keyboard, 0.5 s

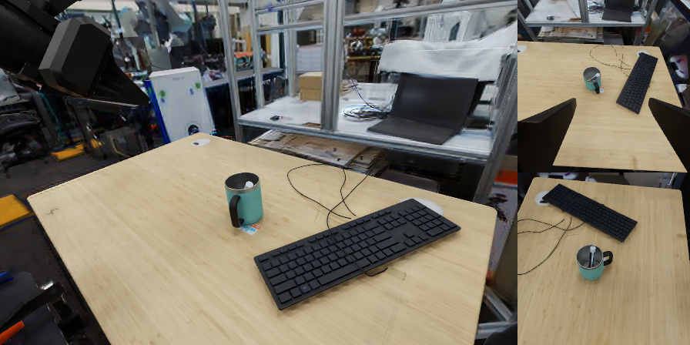R -178 51 330, 49 65 58, 77 -2 -63, 86. Camera 430, -4 47 88, 100 9 0

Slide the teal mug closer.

> d23 f30 w35 k3 q4 j1
